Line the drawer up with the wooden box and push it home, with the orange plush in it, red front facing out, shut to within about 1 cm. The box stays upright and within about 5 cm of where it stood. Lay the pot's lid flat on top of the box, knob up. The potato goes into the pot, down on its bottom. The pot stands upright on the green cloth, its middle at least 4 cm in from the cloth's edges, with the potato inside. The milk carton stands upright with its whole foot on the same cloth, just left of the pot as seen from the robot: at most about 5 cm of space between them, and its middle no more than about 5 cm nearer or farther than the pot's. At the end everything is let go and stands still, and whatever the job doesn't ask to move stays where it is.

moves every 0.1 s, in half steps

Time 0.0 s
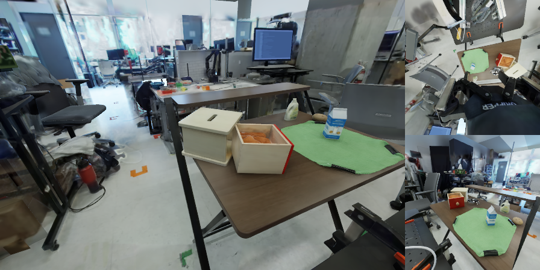C527 R603458321508598519402511485088e635395193

R484518503500488500460
R469538505498478501460
R451558508499466503460
R439574511499458503467
R449562509498464505477
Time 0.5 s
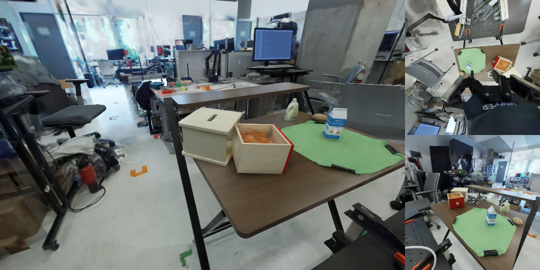C527 R597465322506598520405512470053e635394196

R446564508498462505486
R444564508498460505495
R451554508499464507500
R446560508496462506500
R443564509496460506500
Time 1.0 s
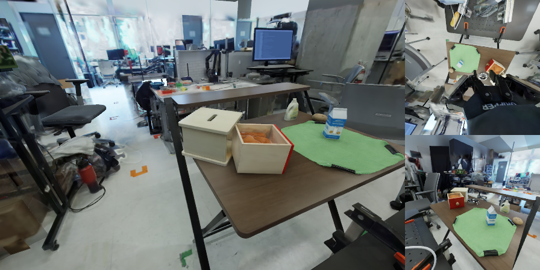C527 R588476323501598519414511450044e636392202

R451554508496464506500
R447560509496462506500
R443564509496460506500
R451556508499466507500
R447560509498464505500
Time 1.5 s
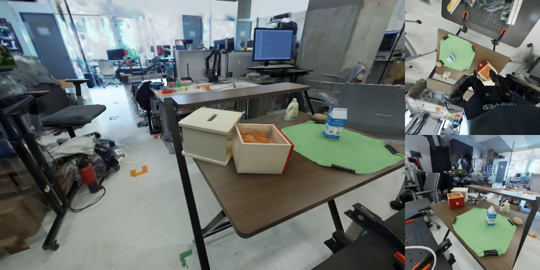C527 R578487325496598517428509431044e634390211

R443564509498460505500
R451554508498466505500
R447560509496464506500
R443564511496460506500
R450554512498466505500
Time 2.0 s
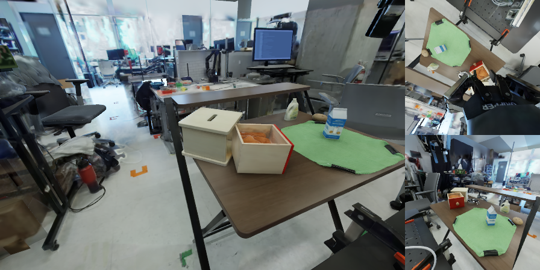C527 R569498325491599514445507417044e631388221

R447558514497464504500
R441562516497460504500
R446550517497466504500
R443556520497464504500
R440560522497460504500
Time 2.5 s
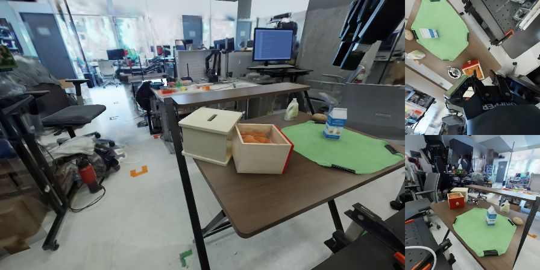C527 R561509326489599510465505406044e624388232

R448550520499466503500
R444558522499466503500
R442564523499464503500
R444562522499466503500
R448572522499470503500
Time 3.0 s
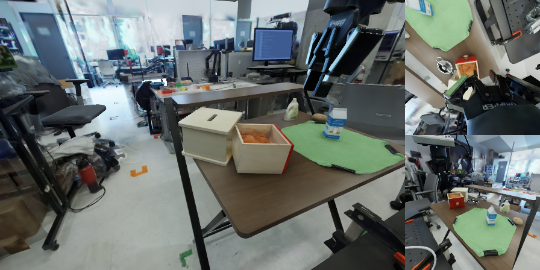C527 R553520327487599506485504401044e616390242

R454574519499476503500
R457572518499480503500
R461564516499484503500
R469542514501488502500
R475534514502492504500
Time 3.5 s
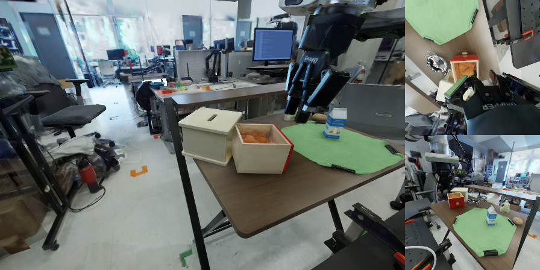C527 R547533329487599503497502400044e607395252

R479528512502496504500
R482524508
R484522508
R484520508
R486518507
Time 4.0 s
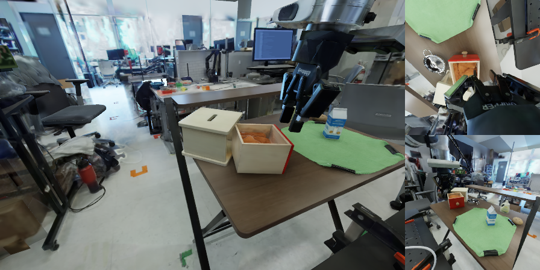C527 R546538329487599503498502400044e604397255

R486518509
R486518509
R488514508
R488508508
R490502507
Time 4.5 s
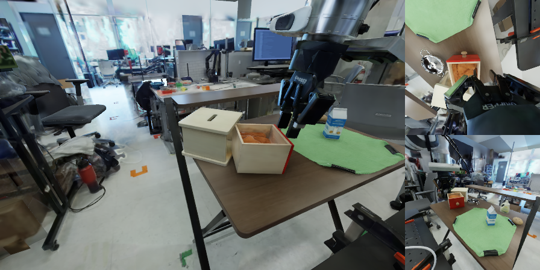C527 R545541329487599503498502400044e603399257

R490498507
R490496507
R492496506
R494498505
R497500504
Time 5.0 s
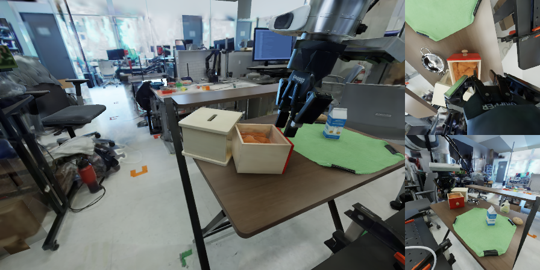C527 R544541330486599503498503400044e602399257

hold
hold
hold
hold
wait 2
R498520501
